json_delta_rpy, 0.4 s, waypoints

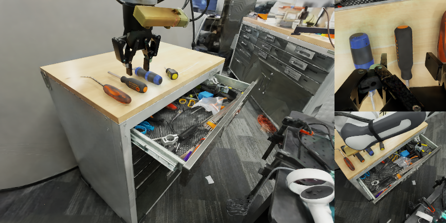R 645 294 66, 8 -1 -100, 11 99 0, 55. Camera 293 609 253, 48 -66 -58, -77 -63 7

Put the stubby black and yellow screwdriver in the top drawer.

{"arm": {"position": {"x": -16.1, "y": -154.3, "z": 2.8}, "rotation": {"roll": 0.6, "pitch": 4.6, "yaw": -21.9}, "grip": 0.64}}
